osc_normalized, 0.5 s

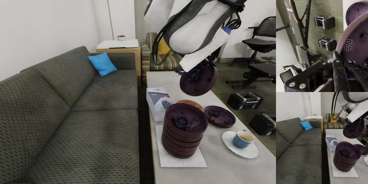R 647 97 376, 3 -81 -59, 29 57 -77, 4. Camera 264 472 547, 82 -13 -55, -17 -98 -3

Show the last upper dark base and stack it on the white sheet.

[-0.245, 0.106, -0.235, 0.551, -0.023, -0.011, 0.99]
